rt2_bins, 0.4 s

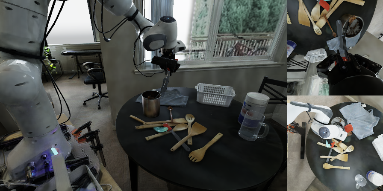R 707 -17 333, 40 25 -88, -32 94 12, 26. Camera 11 -570 621, 58 67 -45, 75 -66 -2

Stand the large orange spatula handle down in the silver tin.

0 136 165 136 131 102 140 255
